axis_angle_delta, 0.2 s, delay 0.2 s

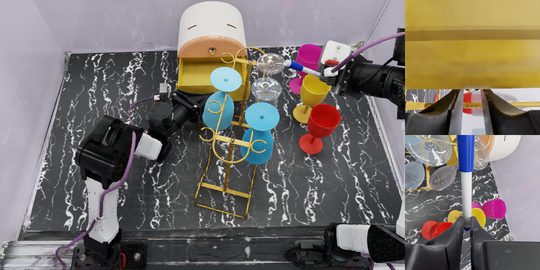R 290 -226 399, 60 65 -46, 77 -31 56, 9. L 438 16 135, 78 -62 -2, 2 -1 100, 22. Camera -173 23 951, 51 2 -86, -1 -100 -3

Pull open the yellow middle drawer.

right position: 0.3 0.3 0.2; rotation: -0.37 -0.81 0.45 1.6; gripper: 0.0
left position: 0.0 0.0 0.0; rotation: 0.55 0.81 0.19 0.2; gripper: 5.4
